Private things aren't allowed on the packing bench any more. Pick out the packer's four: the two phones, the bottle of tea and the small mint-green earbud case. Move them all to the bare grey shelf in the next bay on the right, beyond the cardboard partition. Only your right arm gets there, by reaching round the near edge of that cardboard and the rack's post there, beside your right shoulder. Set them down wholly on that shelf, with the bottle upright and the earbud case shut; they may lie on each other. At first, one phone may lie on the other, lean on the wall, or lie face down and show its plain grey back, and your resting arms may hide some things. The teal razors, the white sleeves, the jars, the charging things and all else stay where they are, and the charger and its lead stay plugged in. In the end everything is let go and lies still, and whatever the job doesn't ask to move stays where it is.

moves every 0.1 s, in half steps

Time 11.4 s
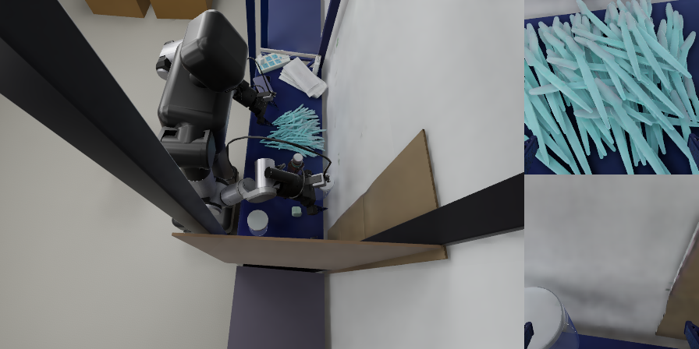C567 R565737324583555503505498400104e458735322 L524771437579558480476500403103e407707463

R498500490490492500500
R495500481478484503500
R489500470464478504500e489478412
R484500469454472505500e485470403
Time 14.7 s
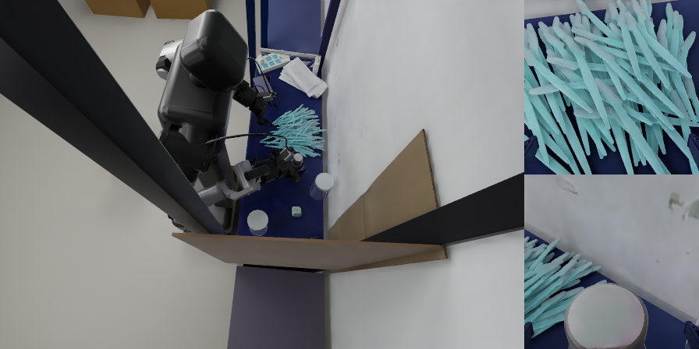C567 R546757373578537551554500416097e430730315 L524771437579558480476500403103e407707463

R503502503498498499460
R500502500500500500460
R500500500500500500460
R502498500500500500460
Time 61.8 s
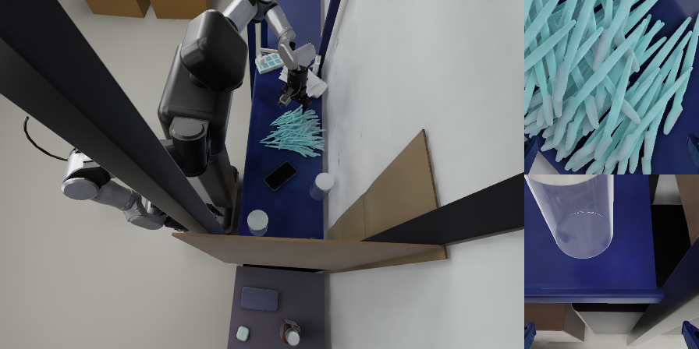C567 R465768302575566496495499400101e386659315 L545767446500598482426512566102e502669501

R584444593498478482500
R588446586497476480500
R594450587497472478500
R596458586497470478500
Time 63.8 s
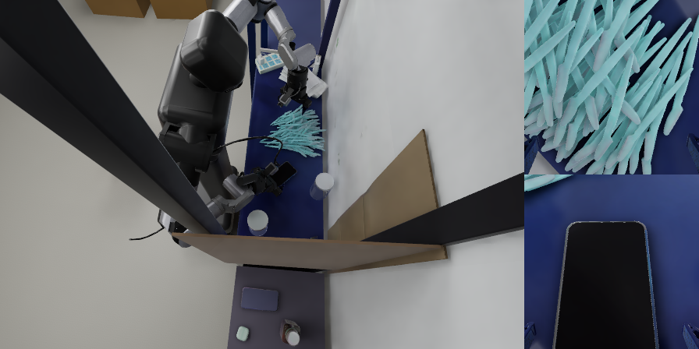C567 R522789365558564550565500424101e435719291 L545767446500598482426512566102e502669501

hold
R498502499
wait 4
R511512512
R522524524
R524526525
R519526520
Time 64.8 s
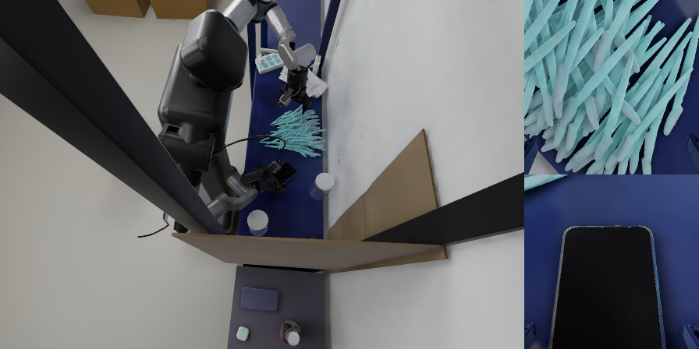C567 R526793368558564550565500424101e439722294 L545767446500598482426512566102e502669501

R516522515
R513518513
R508508506500500500460
R503502503500500502460
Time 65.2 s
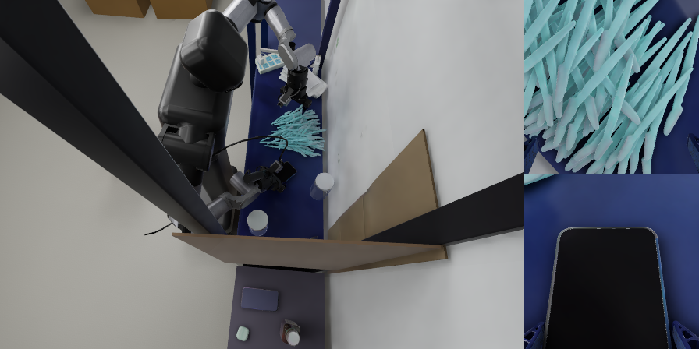C567 R528796370558564550565500424084e441724297 L545767446500598482426512566102e502669501

R500500502500500500460
R500500500500500500460
R500500500500500500460
R500500502500500500460
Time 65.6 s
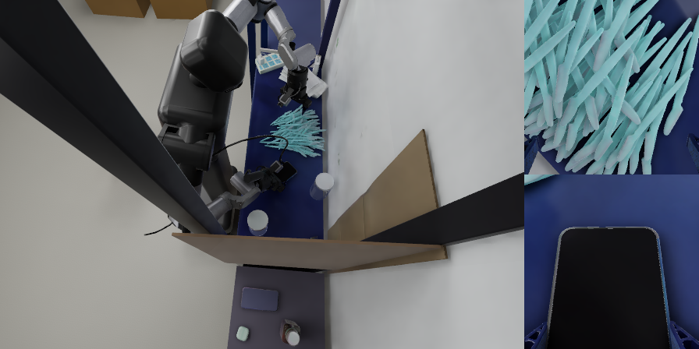C567 R528796370558565550565500424081e441724297 L545767446500598482426512566102e502669501

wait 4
R500476502
R503454503
R496442491500502498490
R484444475497502497490
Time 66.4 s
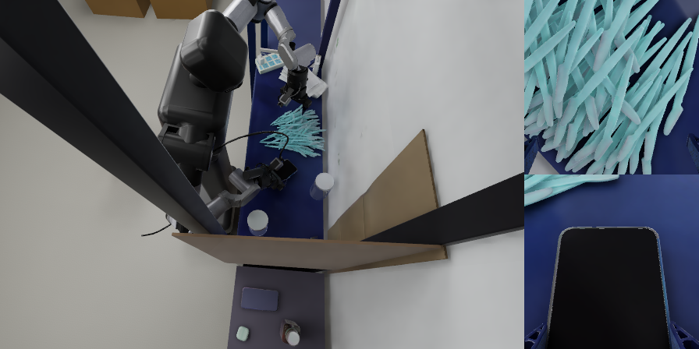C567 R527788369558565549565499424081e438722294 L545767446500598482426512566102e502669501

R458450444491504498490
R441450424485504497490
R420460414481508498490
R412464416481510498490
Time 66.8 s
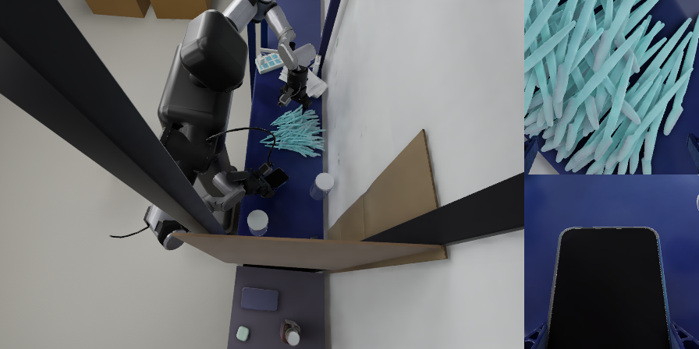C567 R513780353561570538562489422081e423710289 L545767446500598482426512566102e502669501

R401478421482512500490
R402486425480516501490
R394500426481520505490
R394506426485522506490
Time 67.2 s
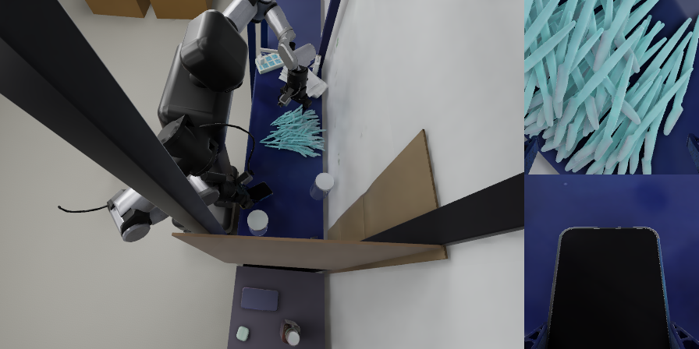C567 R493778337564574520552478418081e401691295 L545767446500598482426512566102e502669501

R390506427485526508490
R388504426486528510490e419402601
R386502426492530510490
R387500420492530508490
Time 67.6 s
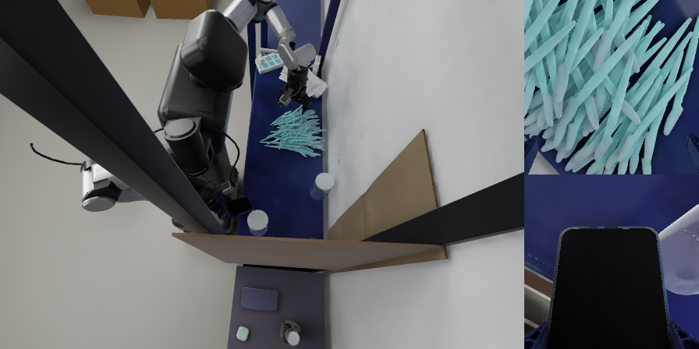C567 R471779323562579502536474410081e386672313 L545767446500598482426512566102e502669501

R389504415494528510490
R391506413498526511490
R400510407500524508490
R405516401502522508490
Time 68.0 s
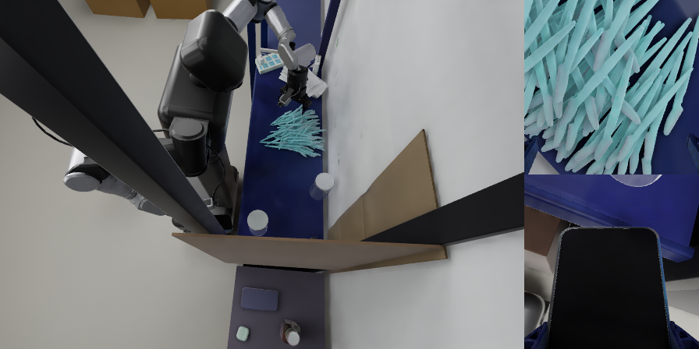C567 R450781305556582491519476405081e384661321 L545767446500598482426512566102e502669501

R420518389504520507490
R431518383503520505490
R456516375505518503490
R469514370504516501490
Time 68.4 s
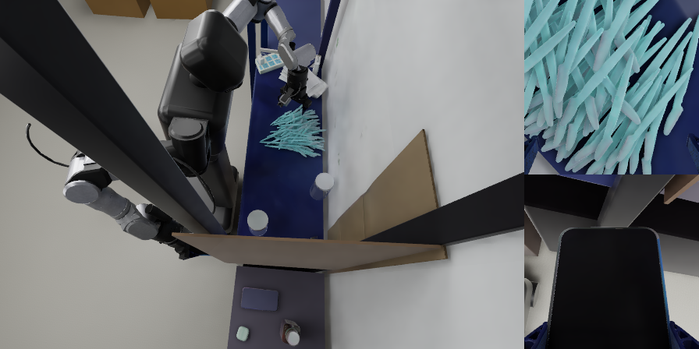C567 R437784281552585486505481402081e387660311 L545767446500598482426512566102e502669501

R495510366504512499490
R506510367506514499490
R533504379505510495490
R546498392504508493490
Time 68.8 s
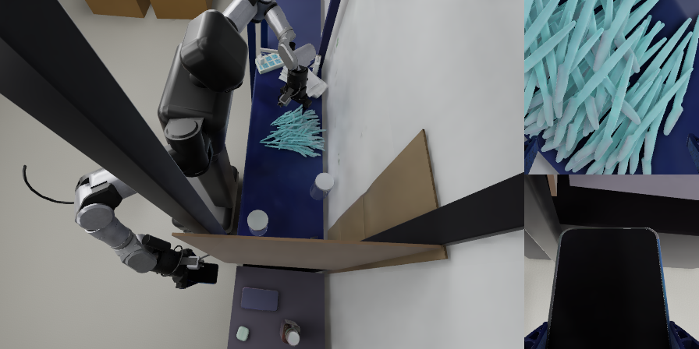C567 R440786255552584485495485401081e396664294 L545767446500598482426512566102e502669501

R577494408505504488490
R596494418507502486490
R616492435508500484490
R622490444508500482490
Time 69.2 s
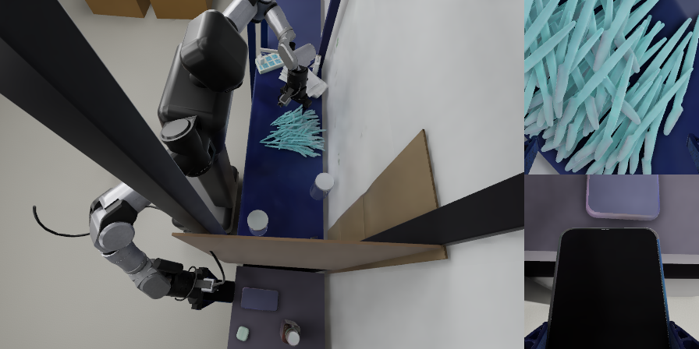C567 R460785240561579488491492401081e407670282 L545767446500598482426512566102e502669501

R629488455508498480490
R629488461508498480490
R631496471506498480490
R630502477504498481490
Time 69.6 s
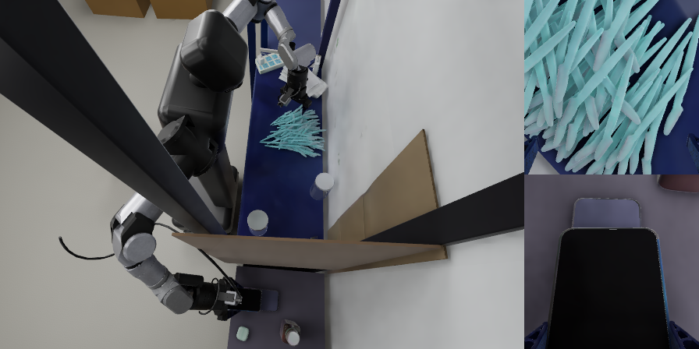C567 R486784233571570492491498400081e419678275 L545767446500598482426512566102e502669501

R612518488503498485490
R595530494502498489490
R566540503
R548538505
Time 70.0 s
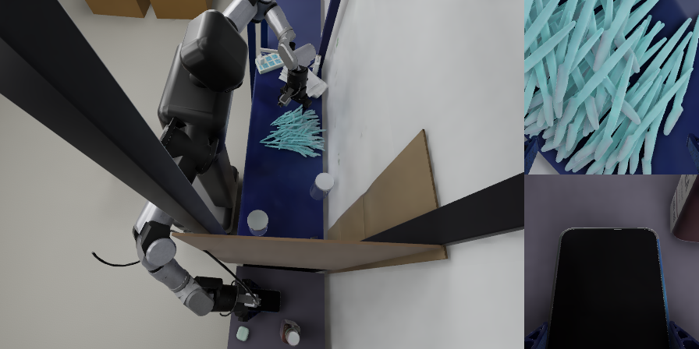C567 R503790232576565494492500400081e428690273 L545767446500598482426512566102e502669501

R523532503
R508524498
R501512498500500500523
R502502500500500498523
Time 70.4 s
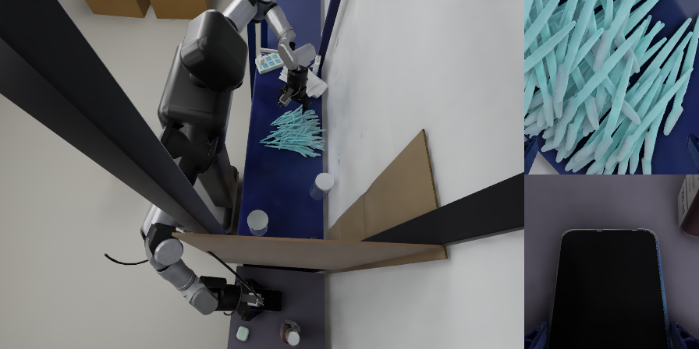C567 R505794232576565493491500400092e431694274 L545767446500598482426512566102e502669501

R502498501500500498520
hold
hold
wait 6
R496476499
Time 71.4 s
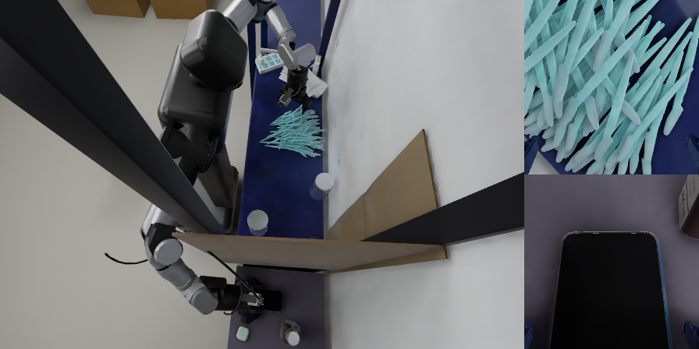C567 R505793232576565493491500400103e430693274 L545767446500598482426512566102e502669501

R489454498
R481444498
R475448506502502500500
R447460502503508497500
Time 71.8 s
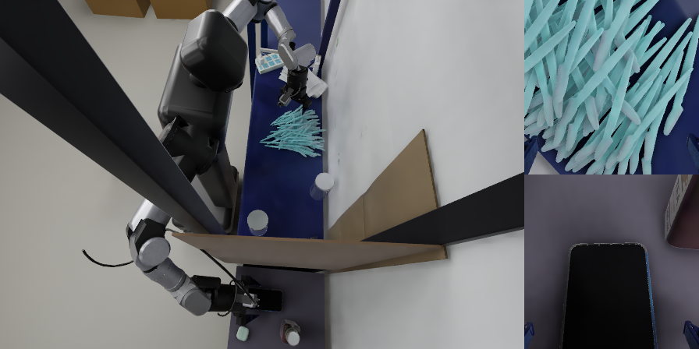C567 R500783232576564492489500401103e423684274 L545767446500598482426512566102e502669501

R422470500504510493500
R395478500504516493500
R389476500504518491500
R414482502503514493500
